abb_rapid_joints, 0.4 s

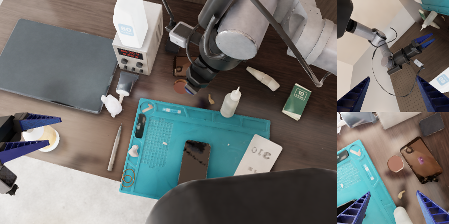R joints -81 -48 61 -89 -83 79 -78, 443 -76 107, 15 24 -96, 73 -68 -6, 79. L joints -10 66 -8 -79 159 93 -33, 302 230 244, 0 -100 1, 72 -1 -70, 82. Camera 131 32 777, 33 -4 -94, -11 -99 0
T_ROB_R: MoveAbsJ [-81.0,-47.6,61.2,-88.8,-82.8,78.6,-77.5], vmax, fine, tool0;
T_ROB_R: g_MoveTo 78.6;
T_ROB_L: MoveAbsJ [-10.5,65.7,-7.8,-78.6,158.8,92.9,-32.6], vmax, fine, tool0;
T_ROB_L: g_MoveTo 81.8;

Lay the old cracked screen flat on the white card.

T_ROB_R: MoveAbsJ [-80.1,-43.0,59.9,-66.4,-87.7,75.7,-118.6], vmax, fine, tool0;
T_ROB_R: g_MoveTo 79.0;
T_ROB_L: g_MoveTo 82.2;
